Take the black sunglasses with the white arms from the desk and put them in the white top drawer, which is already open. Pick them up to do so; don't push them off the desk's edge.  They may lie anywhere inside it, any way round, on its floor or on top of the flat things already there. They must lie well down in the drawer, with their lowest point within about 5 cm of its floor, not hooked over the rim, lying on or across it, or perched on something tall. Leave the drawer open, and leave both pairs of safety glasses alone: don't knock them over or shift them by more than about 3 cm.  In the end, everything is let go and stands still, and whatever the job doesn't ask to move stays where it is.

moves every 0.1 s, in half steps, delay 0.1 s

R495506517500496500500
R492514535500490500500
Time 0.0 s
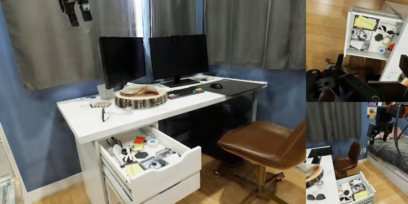C516 R451484396517598509435505576084e378424286

R479532580502478500500
R471548617502466500500
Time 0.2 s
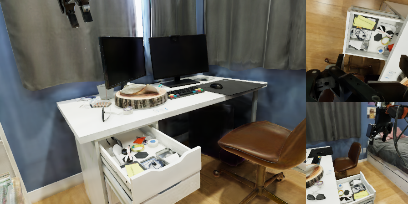C516 R450486399517598510433505574084e379423288

R462568650504456503500
R457580669503450505500
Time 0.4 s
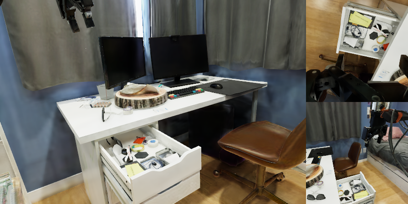C516 R448490408518598512426505567084e383421291

R455588677503448507500
R457594679501448508500
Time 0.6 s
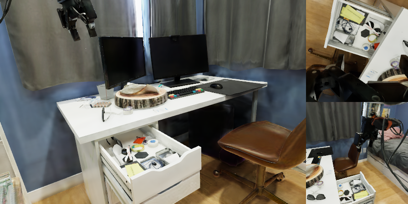C516 R444496419516597516418505558084e389417298

R459602678501446508500
R462606676501446506500
